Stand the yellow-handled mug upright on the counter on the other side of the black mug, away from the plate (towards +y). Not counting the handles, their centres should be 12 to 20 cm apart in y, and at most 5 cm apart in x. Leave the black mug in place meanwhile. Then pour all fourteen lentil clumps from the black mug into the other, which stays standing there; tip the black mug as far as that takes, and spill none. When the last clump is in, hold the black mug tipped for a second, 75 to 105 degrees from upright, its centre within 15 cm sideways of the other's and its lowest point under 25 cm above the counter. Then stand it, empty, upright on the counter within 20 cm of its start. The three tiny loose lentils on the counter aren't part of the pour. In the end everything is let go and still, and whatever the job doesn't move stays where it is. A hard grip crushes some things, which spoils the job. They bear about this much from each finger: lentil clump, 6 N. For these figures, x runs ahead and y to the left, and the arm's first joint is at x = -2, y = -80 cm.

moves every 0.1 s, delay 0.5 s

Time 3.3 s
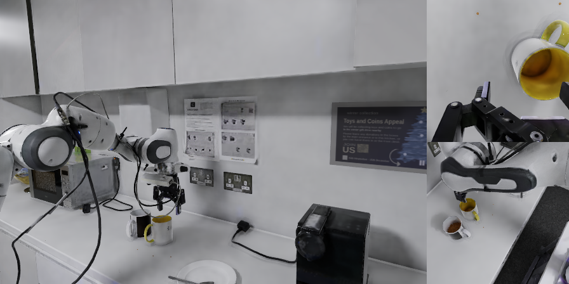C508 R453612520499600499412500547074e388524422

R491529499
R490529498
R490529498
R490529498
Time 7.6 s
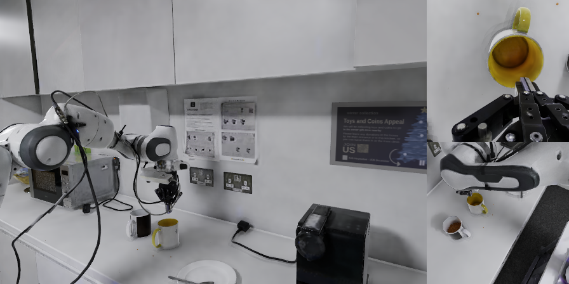C508 R453608520500600500412500547000e387523421

R499500498
R487501500500503500538
R475502502500506500538
R471513502500508500535
R472523502500509499525
R481531501501508498515
R490536499501506498505
R496531498501504498500
R500526499501503498500
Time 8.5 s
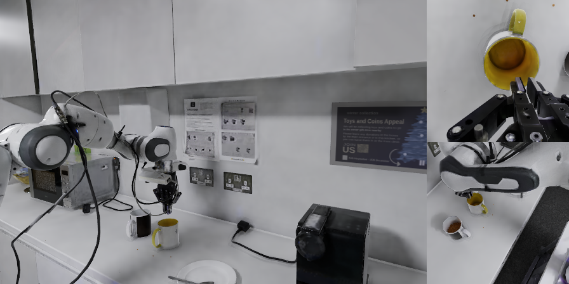C508 R449610521498600499413499550022e387523421

R502516502501503498500
R502510503501503498500
R503505504501502498500
R503504504502502498500
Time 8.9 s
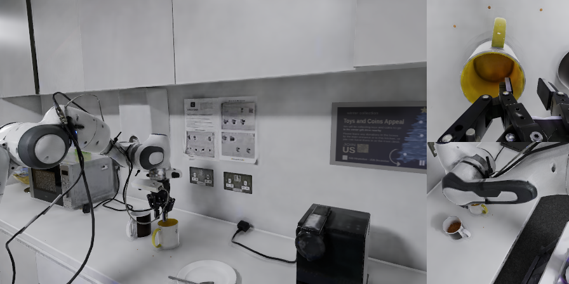C508 R444619521498600499415499553038e385523421

R503503505502502498500
R503503504501502498500
R502503504501502498500
R502503504501502498500
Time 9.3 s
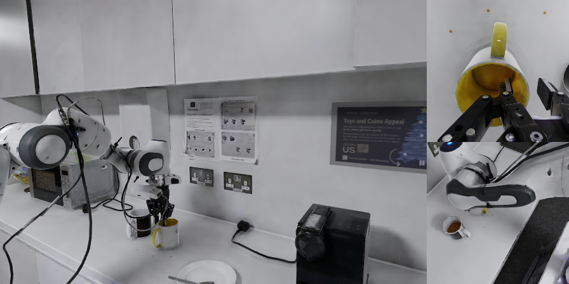C508 R444622520498600499416499554038e386523421

R502503503501502498462
R501503502500501498462
R501502501500500499465
R501501501500500499476
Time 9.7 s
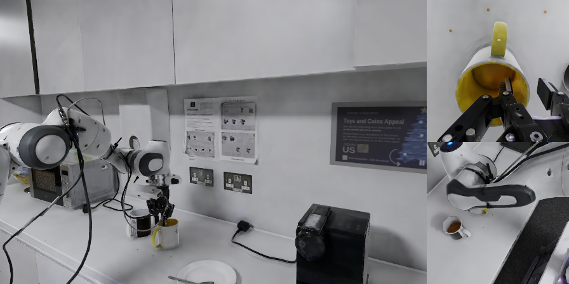C508 R444622520498600499416499554038e386523421

R501500501500500499486
R500500500499500499494
R500500500499500500494
R500500500500500500494
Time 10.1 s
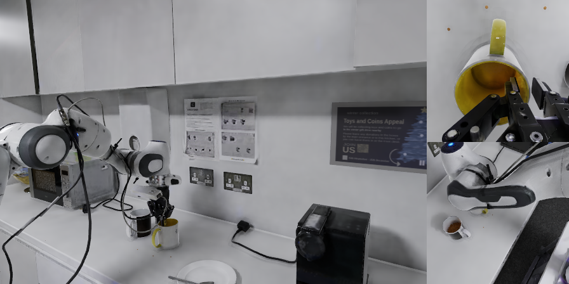C508 R444623521499600500417499555014e386523422

hold
hold
hold
hold
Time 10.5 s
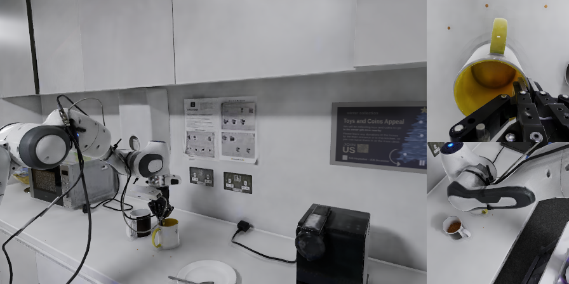C508 R445623521500600500417500555006e385523422

R500486499
R500473499
R500456499
R500441499
R499447498
R498461498
R496476497
R496486497
